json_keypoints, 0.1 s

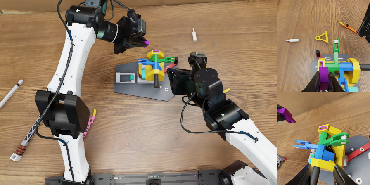R 342 -70 202, 75 46 -47, 17 -83 -54, 28. L 432 25 242, 1 -82 -57, -100 3 -6, 10. Camera 34 27 900, 33 2 -94, -4 -100 -4
{"right": {"points": [251.7, -124.9, 259.0, 337.9, -49.9, 215.3, 346.0, -89.4, 189.6]}, "left": {"points": [431.2, 123.8, 310.0, 416.7, 25.6, 240.9, 447.0, 24.6, 242.6]}}

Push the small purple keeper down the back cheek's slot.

{"right": {"points": [252.1, -124.6, 257.3, 338.1, -49.8, 213.0, 345.9, -89.0, 187.4]}, "left": {"points": [440.2, 105.9, 282.6, 424.2, -6.1, 241.4, 444.2, -7.0, 241.0]}}
